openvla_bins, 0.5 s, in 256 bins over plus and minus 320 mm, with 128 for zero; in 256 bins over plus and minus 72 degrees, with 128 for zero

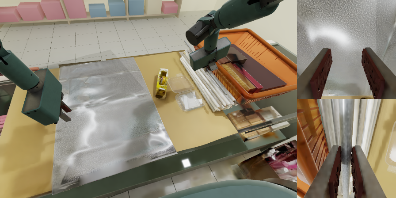R 282 -146 680, 30 34 89, -90 42 14, 8. L -285 53 494, 11 58 81, -29 -76 58, 30. Base. Head -16 52. Camera 558, 6 -62 -78

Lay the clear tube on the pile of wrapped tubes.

130 128 129 128 129 129 0 128 128 128 128 128 128 90 128 128 128 128 128
